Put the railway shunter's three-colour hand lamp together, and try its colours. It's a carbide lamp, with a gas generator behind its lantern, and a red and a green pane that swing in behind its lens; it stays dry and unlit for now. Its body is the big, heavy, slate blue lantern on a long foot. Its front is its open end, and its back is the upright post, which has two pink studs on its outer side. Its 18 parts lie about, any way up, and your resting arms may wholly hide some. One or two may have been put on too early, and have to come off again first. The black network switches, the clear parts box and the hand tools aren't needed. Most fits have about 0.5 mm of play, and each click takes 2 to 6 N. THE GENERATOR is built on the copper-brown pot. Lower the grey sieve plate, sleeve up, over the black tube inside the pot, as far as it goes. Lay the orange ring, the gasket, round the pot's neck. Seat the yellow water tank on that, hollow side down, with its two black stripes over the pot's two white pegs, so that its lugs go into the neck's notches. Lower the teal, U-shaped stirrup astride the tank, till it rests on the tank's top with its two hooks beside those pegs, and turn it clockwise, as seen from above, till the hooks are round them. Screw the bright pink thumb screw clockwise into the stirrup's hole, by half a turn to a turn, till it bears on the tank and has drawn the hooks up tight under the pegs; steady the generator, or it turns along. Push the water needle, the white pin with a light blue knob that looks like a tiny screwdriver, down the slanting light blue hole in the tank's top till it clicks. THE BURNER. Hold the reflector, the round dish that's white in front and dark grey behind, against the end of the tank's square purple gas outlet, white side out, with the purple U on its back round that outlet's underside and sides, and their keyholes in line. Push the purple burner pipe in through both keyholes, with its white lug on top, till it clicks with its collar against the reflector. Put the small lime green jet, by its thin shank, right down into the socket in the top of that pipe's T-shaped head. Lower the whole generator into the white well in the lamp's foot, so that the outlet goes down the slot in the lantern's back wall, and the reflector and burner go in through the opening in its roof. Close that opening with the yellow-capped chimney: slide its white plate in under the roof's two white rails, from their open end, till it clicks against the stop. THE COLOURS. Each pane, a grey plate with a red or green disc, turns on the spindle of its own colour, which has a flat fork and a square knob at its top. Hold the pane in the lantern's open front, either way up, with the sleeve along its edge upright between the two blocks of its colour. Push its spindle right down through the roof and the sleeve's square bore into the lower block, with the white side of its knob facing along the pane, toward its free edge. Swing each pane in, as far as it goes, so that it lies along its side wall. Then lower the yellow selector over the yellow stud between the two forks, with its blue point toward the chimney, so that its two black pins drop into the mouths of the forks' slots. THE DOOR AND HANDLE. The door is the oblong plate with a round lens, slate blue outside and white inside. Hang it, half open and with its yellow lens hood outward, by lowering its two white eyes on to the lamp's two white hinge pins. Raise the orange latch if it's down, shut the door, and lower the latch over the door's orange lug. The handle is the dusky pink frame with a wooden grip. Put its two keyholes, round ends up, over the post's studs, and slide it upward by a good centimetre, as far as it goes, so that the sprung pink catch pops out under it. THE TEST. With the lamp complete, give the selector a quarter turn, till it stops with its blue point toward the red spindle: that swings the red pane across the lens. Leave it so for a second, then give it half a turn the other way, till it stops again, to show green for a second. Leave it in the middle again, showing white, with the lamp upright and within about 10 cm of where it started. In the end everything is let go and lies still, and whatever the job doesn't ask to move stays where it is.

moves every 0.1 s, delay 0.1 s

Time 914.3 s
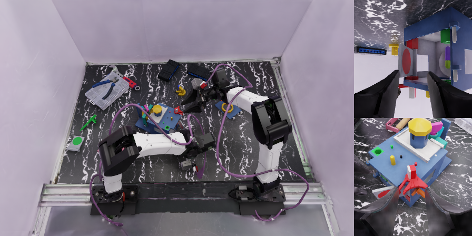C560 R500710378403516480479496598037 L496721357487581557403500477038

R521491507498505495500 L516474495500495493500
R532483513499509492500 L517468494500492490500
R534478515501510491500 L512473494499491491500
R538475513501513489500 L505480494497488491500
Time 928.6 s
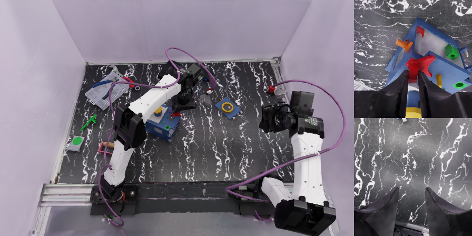C560 R581697349486577563597499523037 L496710377510599509503509400012

L499499498500532504500
L499500498500532504500
L499499498500531504500
L499499498500531504500
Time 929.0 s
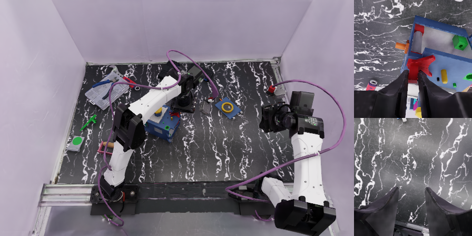C560 R581697349486577563597499523037 L495710377508599507475509404012

L499499497500532504500
L499499498500524503500
L499499498499516501500
L499499499499509500500
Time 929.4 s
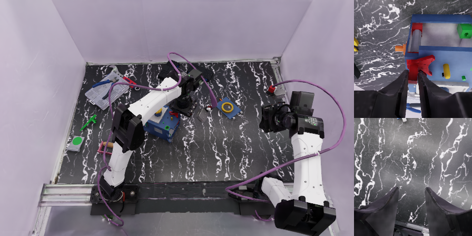C560 R581697349486577563597499523037 L494710376506600506452508412012

L499499499499506500500
L499499499500505500500
L499499499500505500500
L499499499500504500500
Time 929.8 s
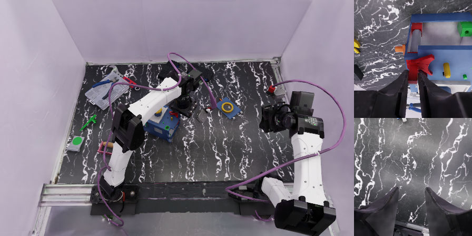C560 R581697349486577563597499523037 L494710376506600505449507414012

hold
hold
hold
hold
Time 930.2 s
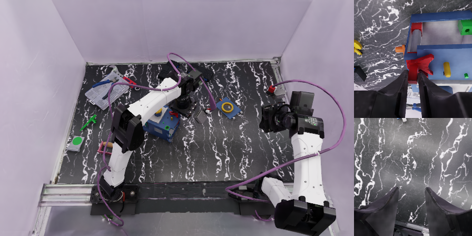C560 R581697349486577563597499523037 L494710376506600505446507416013

hold
hold
L499499499499499499527
L499499499499499499527
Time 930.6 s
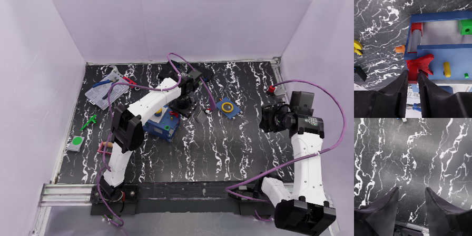C560 R581697349486577563597499523037 L494710376505600505446507416015

L500498499500499499522
L502495500
L502495500
L502495501
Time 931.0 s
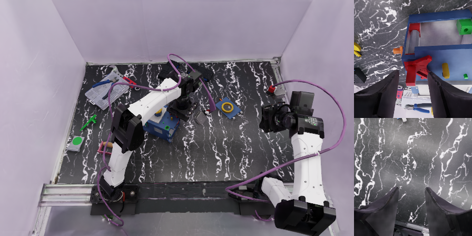C560 R581697349486577563597499523037 L494711376505600504445506417039

L502496500
L502489500
L501482501503499497500
L501474501504499497500
L500470500504499497500
L499475499503499498500
L497482499
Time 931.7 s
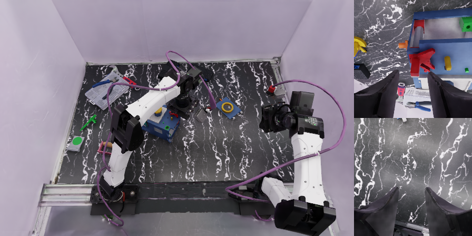C560 R581697349486577563597499523037 L495706377508599507445510417039

L496490498
L497493498
L499493499
L499493500
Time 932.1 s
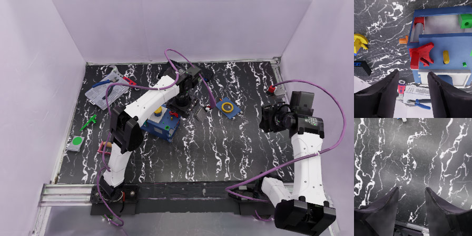C560 R581697349486577563597499523037 L494704376508599507445510417039

L499494501
L499496500
L499498500
hold
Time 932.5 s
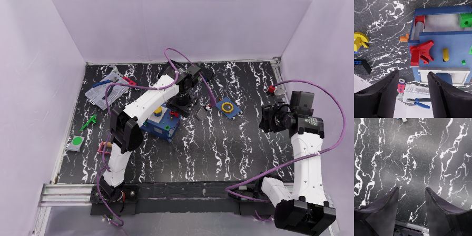C560 R581697349486577563597499523037 L494703376508599508446511417039

hold
hold
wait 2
L504488513505497496540
L508477524510494492540
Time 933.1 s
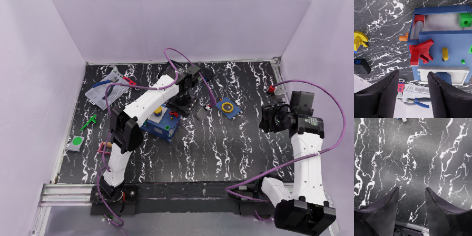C560 R581697349486577563597499523037 L494703376508599508446511416044

L501474532512487490536
L490482533511481492510
L477494531508476495506
L472495530509473495500
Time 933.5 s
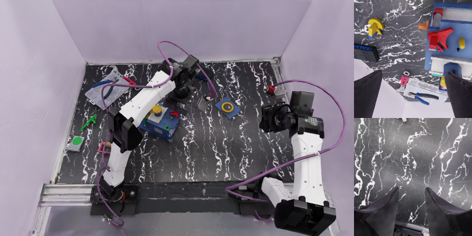C560 R581697349486577563597499523037 L495695382515597517454522414085

L471495527509472495500
L469497523509472495500
L468500522508471496500
L466504521508471496500
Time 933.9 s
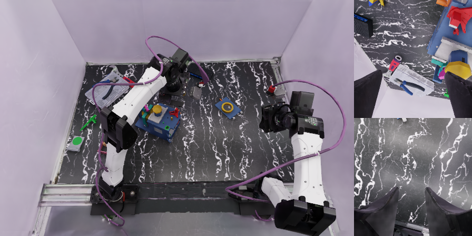C560 R581697349486577563597499523037 L485692389512595529481531407086

L466506520508471496500
L465507518508471496500
L466506516509471495500
L466506516509470495500
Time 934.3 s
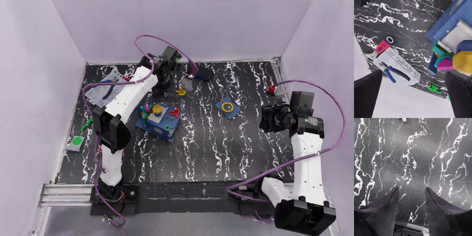C560 R581697349486577563597499523037 L474692393505593537508536407086

L465507514510470495500
L464508514510470495500
L464510512510471495500
L464509511510471495500
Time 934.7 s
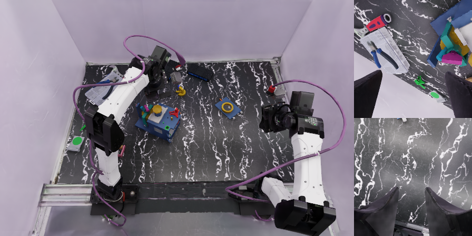C560 R581697349486577563597499523037 L463693395497590543534541415086

L464509510511471495500
L464510509511471496500
L464511507512471496500
L464512506512471496500
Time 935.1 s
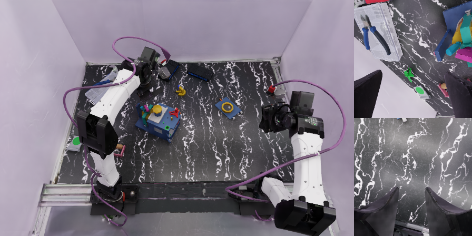C560 R581697349486577563597499523037 L454694396489588546554544428086

L464513504513471496500
L463512504513470496500
L464513503514471496500
L464513502514471496500
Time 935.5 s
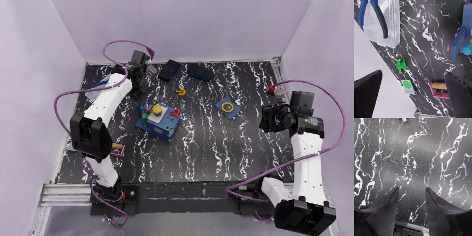C560 R581697349486577563597499523037 L441696395478584549574547452086

L464514500514471497500
L464514499514471497500
L464515499515471497500
L464516497515471497500
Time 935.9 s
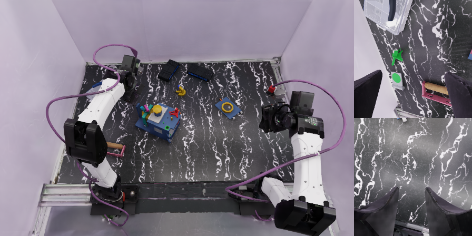C560 R581697349486577563597499523037 L431699393468580550585548478086

L464516495516471498500
L464516495516471498500
L465516493516471499500
L464516492517471499500
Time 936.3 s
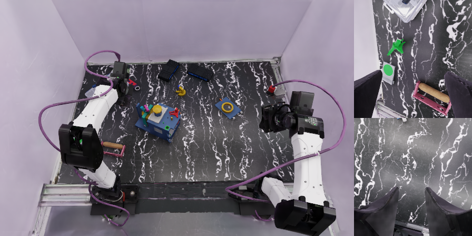C560 R581697349486577563597499523037 L420702389457576549589546506086

L465517491517472499500
L465518489517472500500
L465517488518472500500
L466518487518472501500
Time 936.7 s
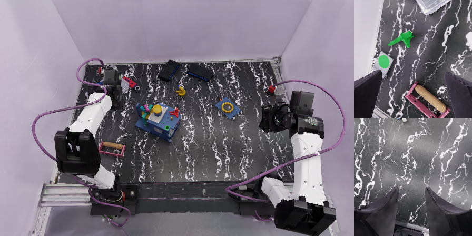C560 R581697349486577563597499523037 L410706384447572545585541534086

L466519485518472501500
L467519485518472502500
L467519483519472502500
L467519482519472502500
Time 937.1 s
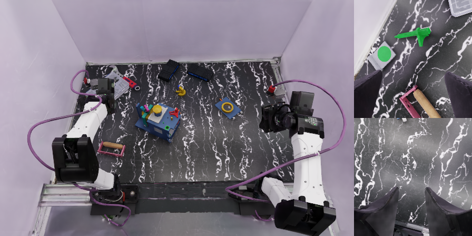C560 R581697349486577563597499523037 L402710379439568541575535556086

L468520480519473503500
L468519479519473504500
L469521477519473504500
L469521475519473505500
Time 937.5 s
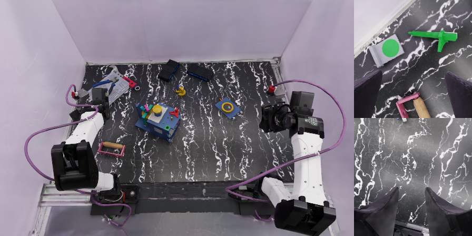C560 R581697349486577563597499523037 L392716370429562533557523579086

L470522474519473505500
L473521475518476506500
L478517482515480506500
L481516487512484506500
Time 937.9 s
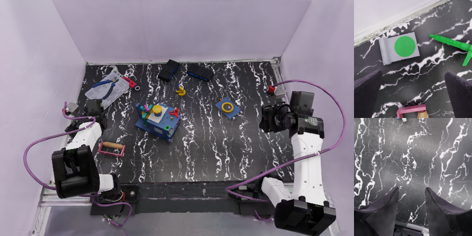C560 R581697349486577563597499523037 L386721363422557525538513591086

L483515491510488505500
L484517490508490505500
L486518490505491504500
L488515492504493504500
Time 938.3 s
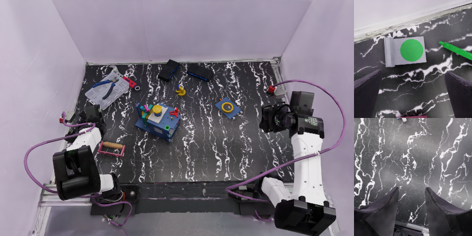C560 R581697349486577563597499523037 L381724359418554521528504596086

L489513493503493504500
L489516491502494504500
L490517489500494504500
L490518489500494503500
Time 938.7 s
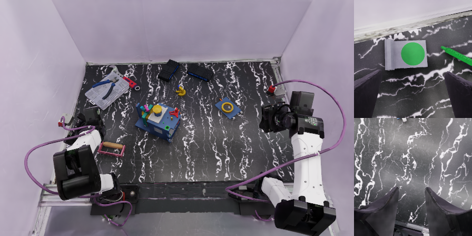C560 R581697349486577563597499523037 L379725358417551521524499597086

L492515491499494503500
L493513492499495503500
L494511492498496503500
L495510492498497503500
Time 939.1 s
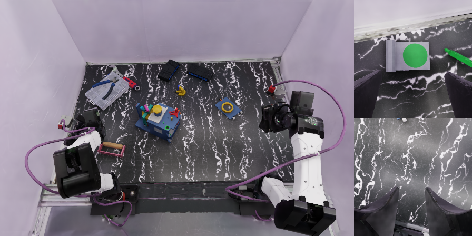C560 R581697349486577563597499523037 L378727358416551520521497598086

L495511491497497503500
L495511490497497503500
L496509492497497502500
L497505495
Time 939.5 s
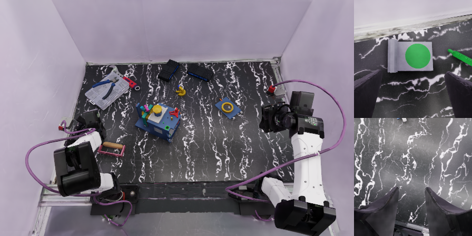C560 R581697349486577563597499523037 L377729356415550518519498598086

L498500500
hold
hold
hold
